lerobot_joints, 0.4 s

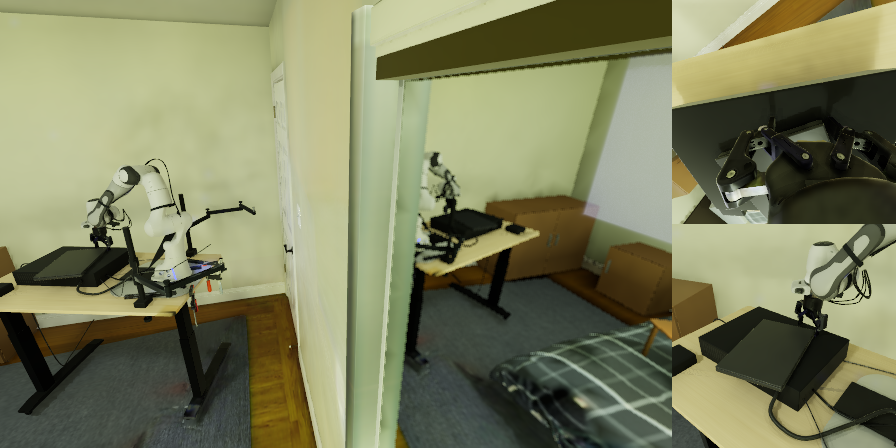R joints 142 22 21 -123 -15 150 -84, 580 -168 85, 12 -2 -99, -97 19 -12, 84. Camera -1005 1660 999, 3 -93 -37, -100 -3 0
{"j1.pos": 142.4, "j2.pos": 22.4, "j3.pos": 20.8, "j4.pos": -122.6, "j5.pos": -15.2, "j6.pos": 149.6, "j7.pos": -84.3, "grip.pos": 100}

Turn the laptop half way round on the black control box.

{"j1.pos": 143.4, "j2.pos": 22.9, "j3.pos": 20.0, "j4.pos": -122.2, "j5.pos": -16.3, "j6.pos": 150.4, "j7.pos": -83.9, "grip.pos": 100}
